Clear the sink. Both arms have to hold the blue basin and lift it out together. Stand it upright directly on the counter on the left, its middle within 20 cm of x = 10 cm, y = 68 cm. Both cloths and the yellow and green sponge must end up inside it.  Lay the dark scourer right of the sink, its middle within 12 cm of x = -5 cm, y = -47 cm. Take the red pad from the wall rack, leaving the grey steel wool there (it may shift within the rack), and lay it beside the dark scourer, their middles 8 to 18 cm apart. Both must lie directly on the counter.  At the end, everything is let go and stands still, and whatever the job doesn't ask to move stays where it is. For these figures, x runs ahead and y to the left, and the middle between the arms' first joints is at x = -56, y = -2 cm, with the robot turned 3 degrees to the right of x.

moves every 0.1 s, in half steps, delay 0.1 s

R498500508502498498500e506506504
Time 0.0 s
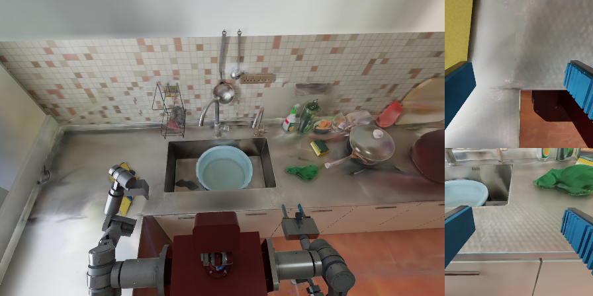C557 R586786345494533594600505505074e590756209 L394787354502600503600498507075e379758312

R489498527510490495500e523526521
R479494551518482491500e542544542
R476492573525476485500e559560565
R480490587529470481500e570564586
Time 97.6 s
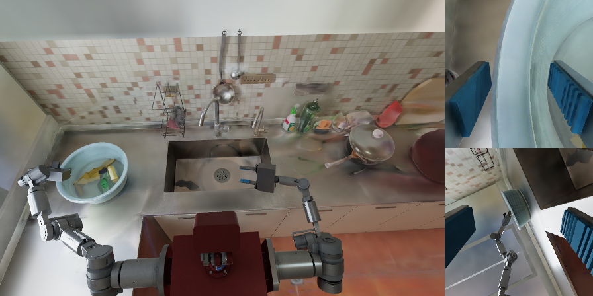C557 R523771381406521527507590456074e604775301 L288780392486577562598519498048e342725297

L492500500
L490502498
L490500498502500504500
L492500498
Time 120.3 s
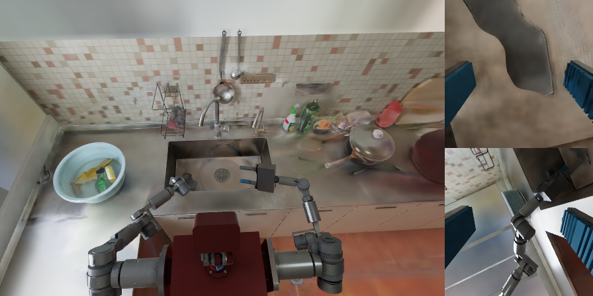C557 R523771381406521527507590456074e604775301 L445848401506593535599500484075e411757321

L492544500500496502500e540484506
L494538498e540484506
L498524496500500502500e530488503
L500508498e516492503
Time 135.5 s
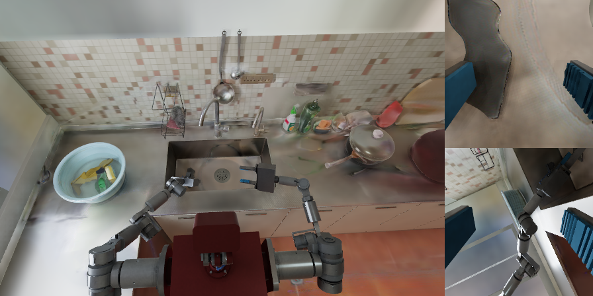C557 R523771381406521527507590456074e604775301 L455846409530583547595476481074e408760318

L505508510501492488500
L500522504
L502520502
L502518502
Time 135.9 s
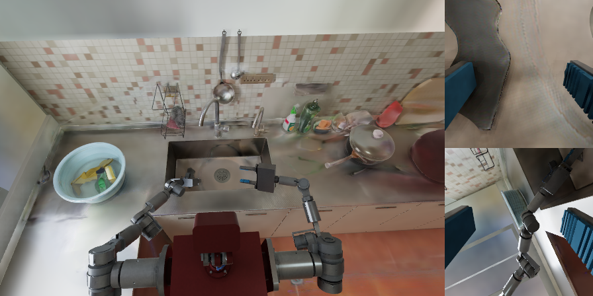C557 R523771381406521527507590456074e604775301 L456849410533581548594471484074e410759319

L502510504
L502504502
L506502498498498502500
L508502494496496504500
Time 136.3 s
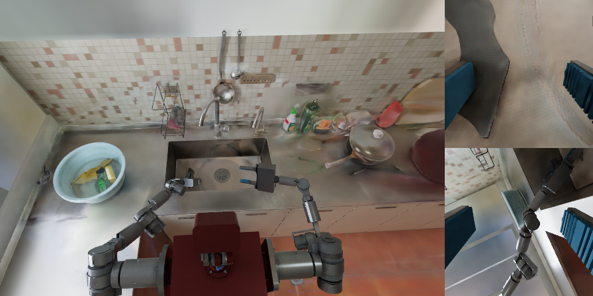C557 R523771381406521527507590456074e604775301 L456851411532581549595471485074e414756320

L514502493496492504500
L516502491494490504500
L519502487494492504500e514492505
L521500487494492504500e516490505
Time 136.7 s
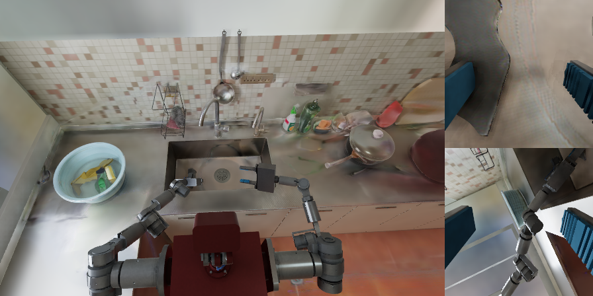C557 R523771381406521527507590456074e604775301 L460850410528584547596472493074e418755321

L519504485494492506500
L519502487496490502500
L510488493
L502478496
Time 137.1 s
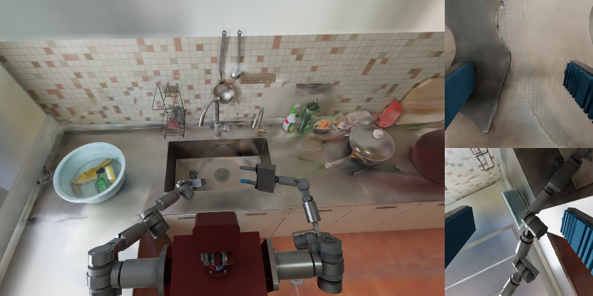C557 R523771381406521527507590456074e604775301 L463850407523586546596474500074e419755320

L498474500
L498484500
L488496497500508508500
L478502495499516512500
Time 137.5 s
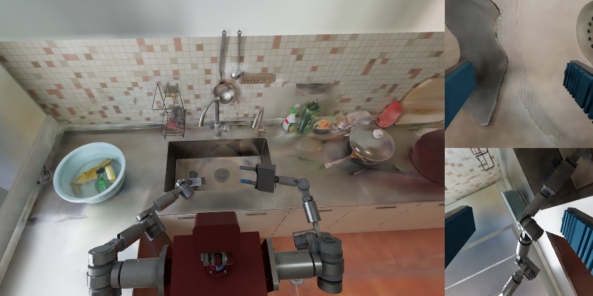C557 R523771381406521527507590456074e604775301 L462847406522587545597476498074e415757319

L478502497500516510500
L480502497501514510500
L482500497501514510500
L480502495500514510500
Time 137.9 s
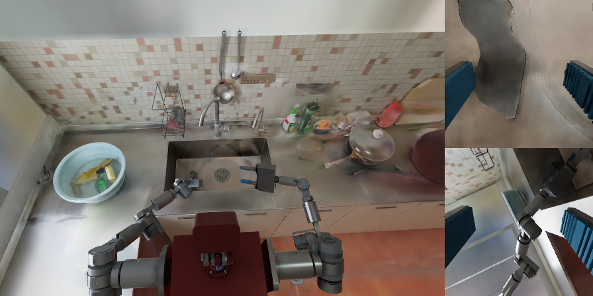C557 R523771381406521527507590456074e604775301 L457848405520588542598484486074e412757320

L484502497500510508500
L486502497500510508500e498506494
L486500497500510506500e498508494
L486502497500508506500
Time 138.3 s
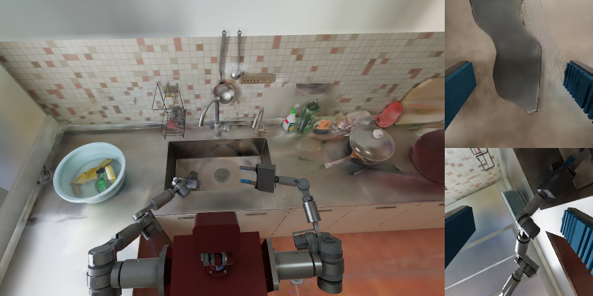C557 R523771381406521527507590456074e604775301 L453847405518589541597490478074e411757320

L488502497500508506500
L490500498502506504500
L492502498502506504500
L494502498500504504500
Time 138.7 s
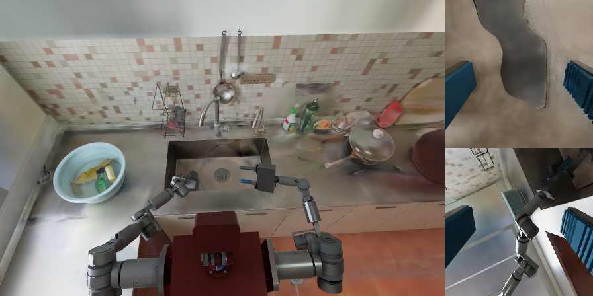C557 R523771381406521527507590456074e604775301 L452847404517590541596494473074e410758320

L494500500500504504500
L494500500500506504500
L494502500
L494502500500504502500
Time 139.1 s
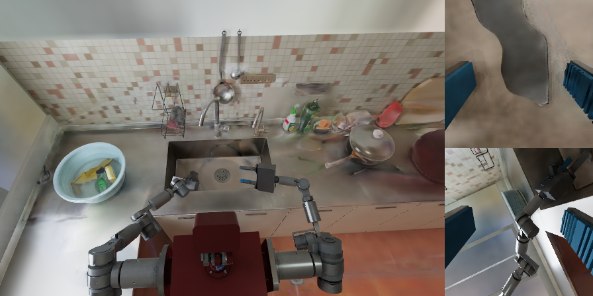C557 R523771381406521527507590456074e604775301 L451848404517590540595496470074e409758320

L494500498
L494500498500502502500
L494502500500504504500
L496500500
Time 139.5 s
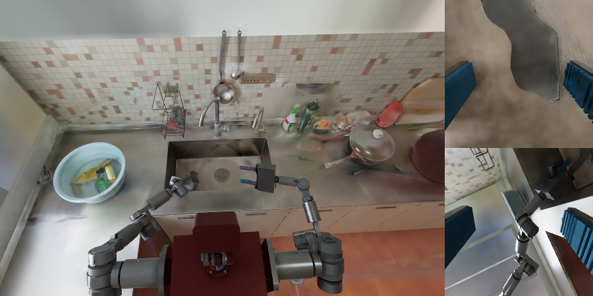C557 R523771381406521527507590456074e604775301 L449848404516591539594498467074e408758320

L498498500500504502500e504506494
L496500500e504506494
L496500500500502502500
L496502498
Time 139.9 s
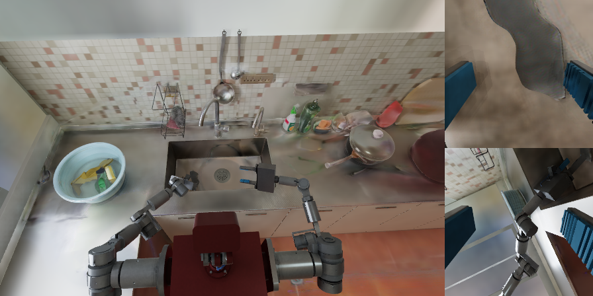C557 R523771381406521527507590456074e604775301 L448848404515591539594500465074e409758319

L496500500500504502500
L494500500
hold
hold
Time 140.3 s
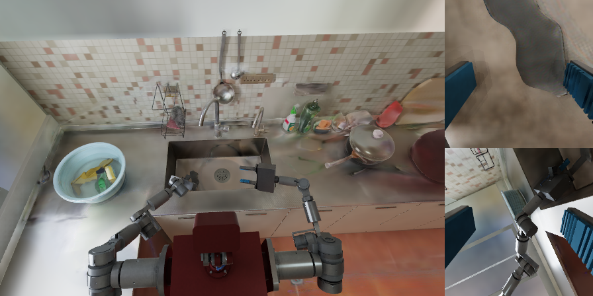C557 R523771381406521527507590456074e604775301 L447848404515591539593501464074e409758319

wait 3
L506506500502504500500
L510510502504508500500
L510508502504506500500
L504508500
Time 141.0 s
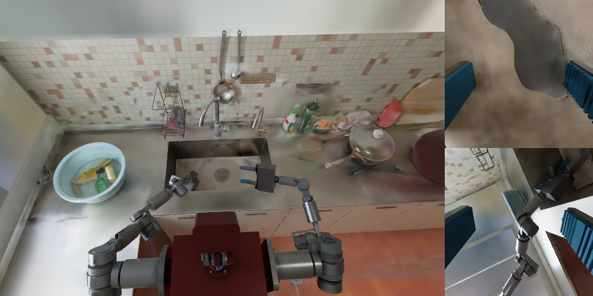C557 R523771381406521527507590456074e604775301 L449849404516590540592502460074e409758319

L500510500
L500508500
L502506500
L502508500
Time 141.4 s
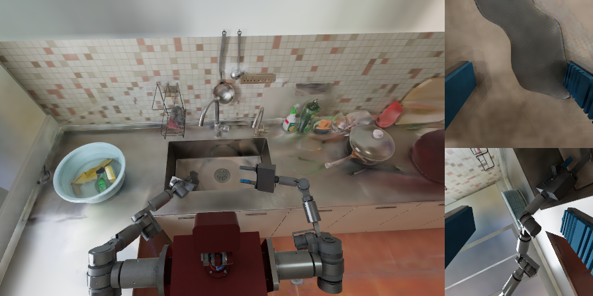C557 R523771381406521527507590456074e604775301 L449852403516590540592502460074e410758319

L500506500
L500504500
L500506502
L500506500
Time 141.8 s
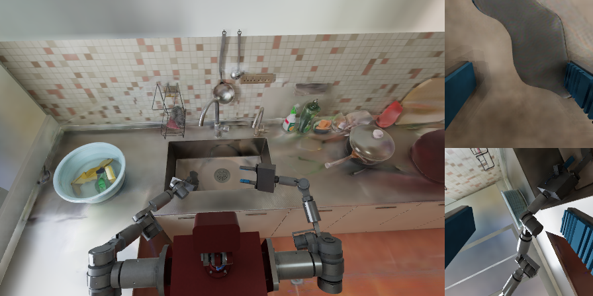C557 R523771381406521527507590456074e604775301 L449853403516590540591502459074e411758319

L502504500
L500506500
L500504500
L500504500
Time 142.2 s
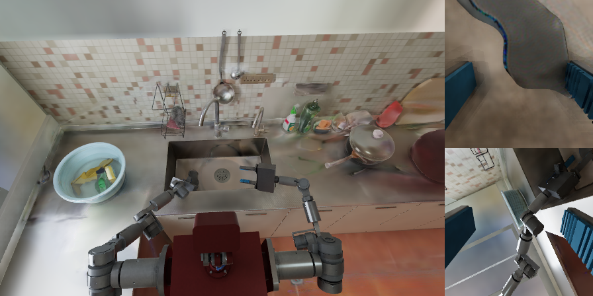C557 R523771381406521527507590456074e604775301 L449854404516590540591502459074e413757320

L500504500
L500504500
L500506500
L500504500
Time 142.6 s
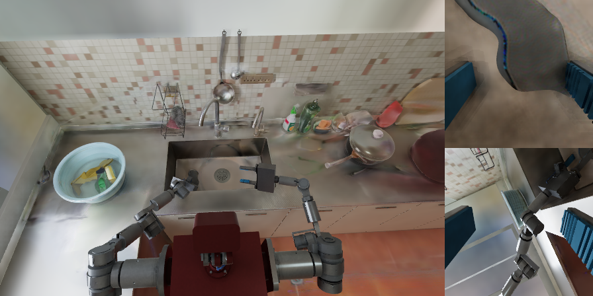C557 R523771381406521527507590456074e604775301 L450854405516590541591502459074e414756320

L500504500
L500506500
L500506498
L498506498
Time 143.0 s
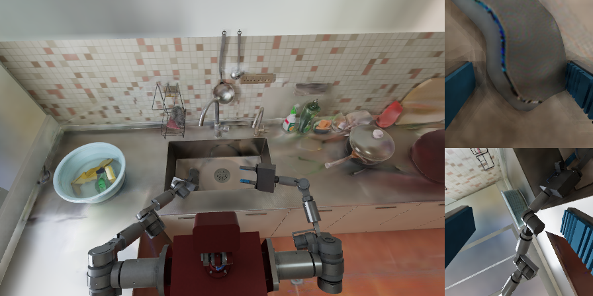C557 R523771381406521527507590456074e604775301 L451855405517590541591501459074e416755321

L498506500
hold
L496502498
hold
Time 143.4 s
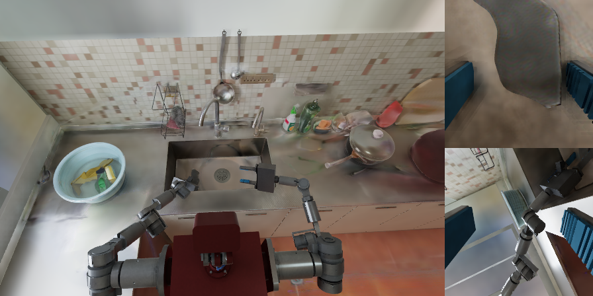C557 R523771381406521527507590456074e604775301 L450855405517590541591501459074e417755321

hold
hold
hold
L500494500
L500486500
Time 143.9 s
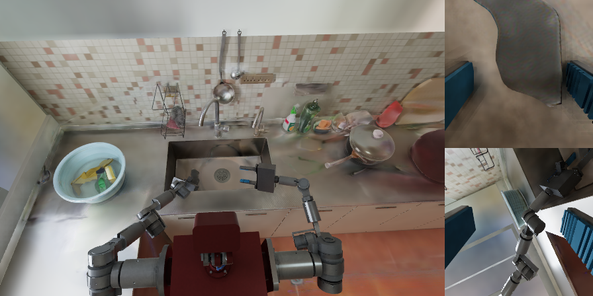C557 R523771381406521527507590456074e604775301 L450855404516590541592501460074e416755321

L498490502
L500498506502500498500
L504498506
L502498506502500496500
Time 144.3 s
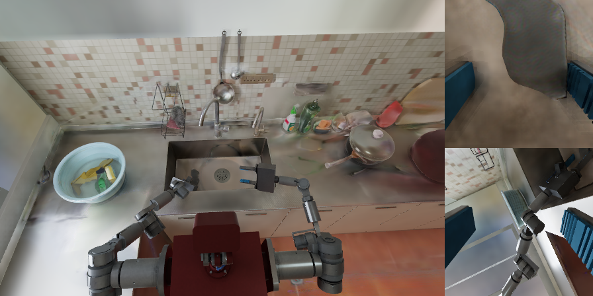C557 R523771381406521527507590456074e604775301 L449855404516590541591502459074e414756320

L502498506
L502498504
L502498504
L504498506502500498500
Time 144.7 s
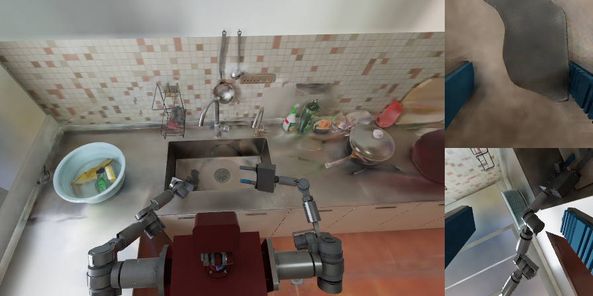C557 R523771381406521527507590456074e604775301 L449855405517590541591501459074e415756321

L504498506
L502498504
L502500504
L502502502
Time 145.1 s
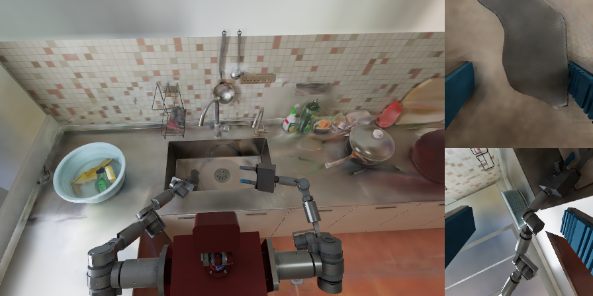C557 R523771381406521527507590456074e604775301 L449855406518589542591501459074e416754321

L500504500e496502500
Le498500500
L500500500
hold
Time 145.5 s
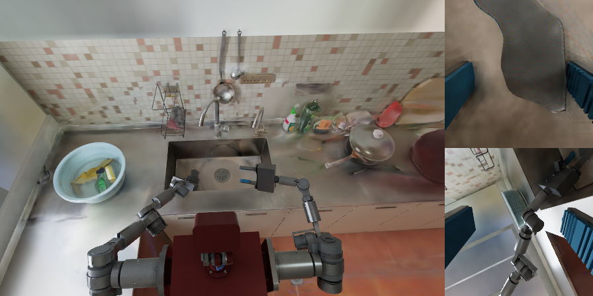C557 R523771381406521527507590456074e604775301 L450855406518589542591500459074e417754322

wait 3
L500500500502500498500
L500502500504500498500e479520489
L496506498
L500504500
L502502500504500498500
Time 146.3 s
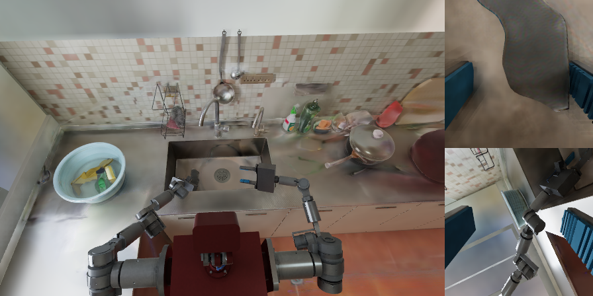C557 R523771381406521527507590456074e604775301 L449855406518588543591501459074e415756321

L502500502504500498495e484514491
L500502498500500500495
L502498500500500498490
L500500500502500498490
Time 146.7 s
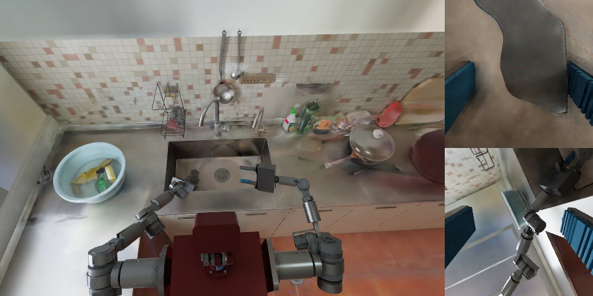C557 R523771381406521527507590456074e604775301 L450855407519588544591500460066e415756321

L500500500502500500490
L502500500500502500490
L502500500500500500490
L500500500500500500490
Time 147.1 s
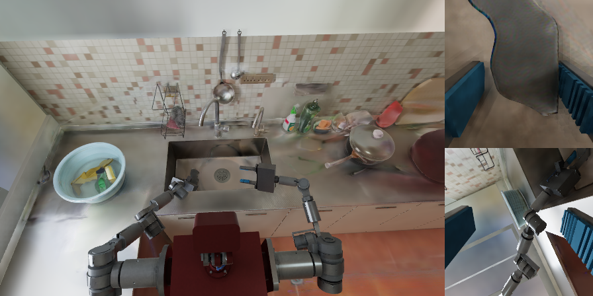C557 R523771381406521527507590456074e604775301 L450855407519587545592500460053e414756320

L500500500500500500490
L500500500500500500490
L500500500500500500490
L500500500500500500490
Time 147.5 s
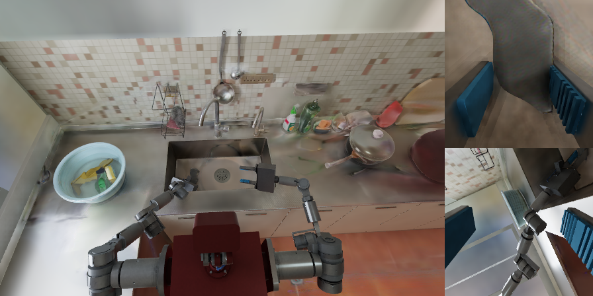C557 R523771381406521527507590456074e604775301 L450855407519587545591500459040e414756320

L500500500500500500490
L500500500500500500490
L500500500500500500490
L500500500500500500490
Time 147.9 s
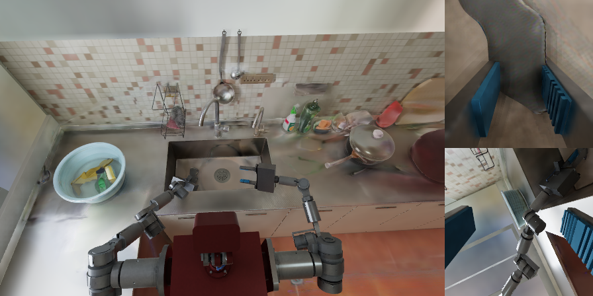C557 R523771381406521527507590456074e604775301 L451854407520587545591500459031e414756321

L500500500500500500490
L500500500500500500490
L498502498500500500495
L498502498500500500495
